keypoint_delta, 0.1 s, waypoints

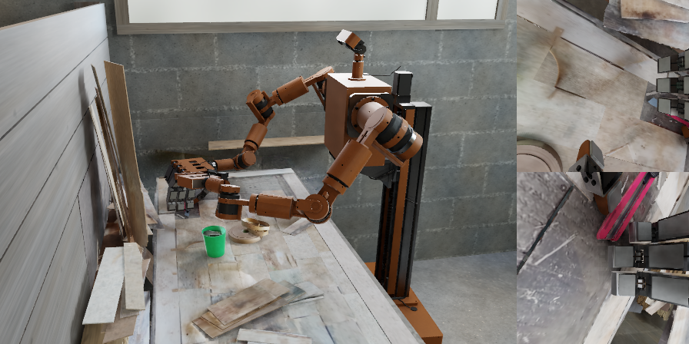R -297 844 1957, -4 100 0, 97 4 -22, 17, tips -132 -58 127, -140 -97 115, -91 -103 117, -70 -129 104. L -198 787 1720, 17 96 -23, -97 20 14, 115, tips -133 40 142, -207 171 112, -183 201 110, -152 224 100. Camera 851, 0 34 94, 100 0 0

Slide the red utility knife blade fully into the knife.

R501500500502500499494500501t500500500i500500500m500500500r501501500 L482513511522503497512492519t501500500i501499501m500500500r500500500
